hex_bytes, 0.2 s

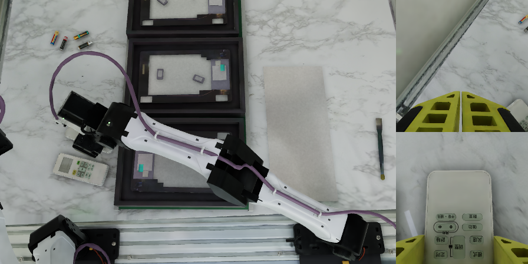R -295 831 258, -51 84 17, 37 4 93, 54. L -452 652 215, -41 65 64, 84 0 54, 0. Camera 856, -2 95 30, 100 3 0

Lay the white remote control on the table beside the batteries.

8097FD7F87F88068058D5800800800800800800FFF
